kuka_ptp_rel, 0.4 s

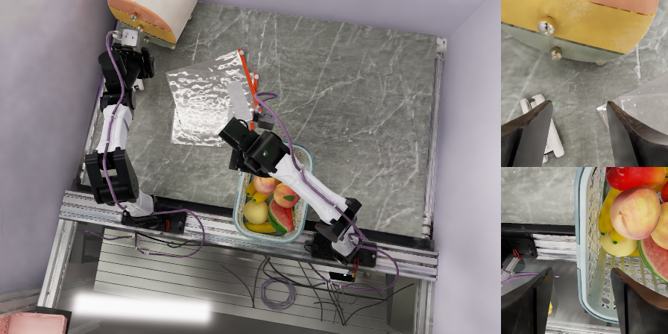R joints 61 111 126 -92 6 61, 171 31 238, 19 14 -97, -1 -99 -14, 56. L joints 18 95 62 7 17 6, 472 406 162, 91 -2 -41, 0 -100 4, 54. Camera -52 -11 1371, 19 3 -98, 17 -99 0

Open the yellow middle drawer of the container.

R: PTP_REL {A1 0.67, A2 0.19, A3 -0.08, A4 -0.01, A5 -0.79, A6 0.92}
R: GRIP(54.8)
L: PTP_REL {A1 2.59, A2 5.98, A3 2.81, A4 5.01, A5 2.08, A6 0.40}
L: GRIP(53.7)
